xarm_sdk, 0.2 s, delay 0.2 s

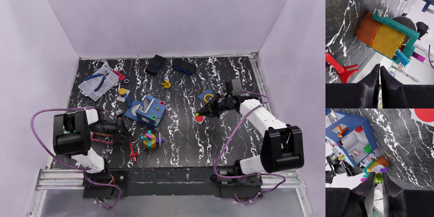R 278 -141 133, 30 61 -74, -53 -54 -66, 10. L 170 182 75, 1 -89 -47, 27 -45 85, 0. Camera -178 29 962, 50 1 -87, -1 -100 -1
right.set_servo_cartesian([277.5, -141.2, 132.7, -138.3, 9.2, -36.2])
right.set_gripper_position(98)
left.set_servo_cartesian([170.2, 181.8, 75.4, 118.6, 13.5, 7.8])
left.set_gripper_position(0)

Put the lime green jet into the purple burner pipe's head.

right.set_servo_cartesian([269.6, -121.9, 142.0, -124.0, -7.6, -20.7])
right.set_gripper_position(0)
left.set_servo_cartesian([170.1, 181.9, 75.2, 118.6, 13.6, 7.8])
